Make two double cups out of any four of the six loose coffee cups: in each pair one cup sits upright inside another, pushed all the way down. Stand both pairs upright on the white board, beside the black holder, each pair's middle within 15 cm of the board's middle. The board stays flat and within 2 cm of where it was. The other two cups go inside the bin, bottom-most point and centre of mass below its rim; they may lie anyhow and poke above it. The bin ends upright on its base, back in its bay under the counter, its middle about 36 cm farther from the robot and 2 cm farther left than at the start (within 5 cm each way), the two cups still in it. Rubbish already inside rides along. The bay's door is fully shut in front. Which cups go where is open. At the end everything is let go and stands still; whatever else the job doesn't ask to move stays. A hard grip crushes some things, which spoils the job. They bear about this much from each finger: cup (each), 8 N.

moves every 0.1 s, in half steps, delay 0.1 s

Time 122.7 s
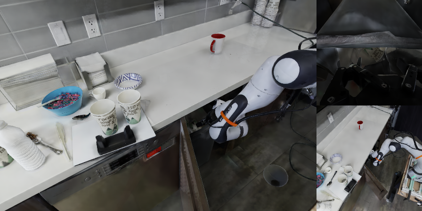C540 R554701438469581551414500448088e604566357

R508552509
R509560506
R508560505
R507558503
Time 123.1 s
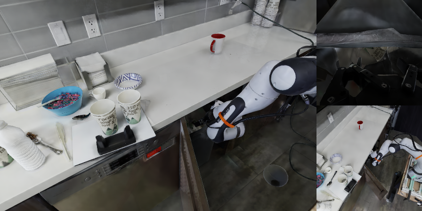C540 R552705441469580552414499449088e604572357

R513546494
R518536484
R522526476495496496500
R525520472495496496500
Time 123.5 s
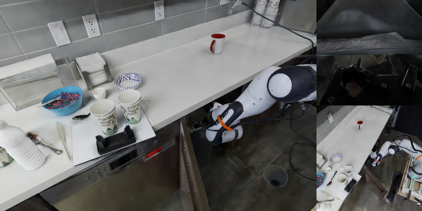C540 R552709442469580552414499449088e604577356

R527514473
R531512468
R534512464
R537510461
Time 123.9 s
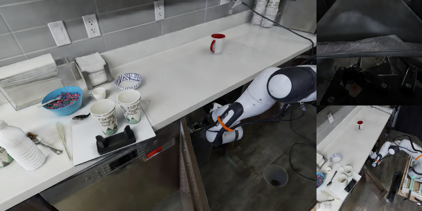C540 R552710441468580551414499448088e604578356

R536510464
R534508468
R532506472
R531506475
